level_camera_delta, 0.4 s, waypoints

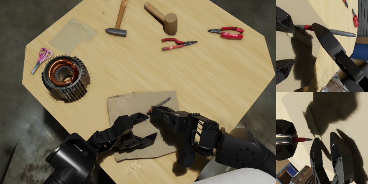R 63 779 219, -54 66 52, -82 -53 -19, 11. L 53 823 161, 77 53 35, 45 -7 -89, 64. Camera 845, 0 94 34, 100 0 0

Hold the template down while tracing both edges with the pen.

R501501498500500500489 L502502501500500500501
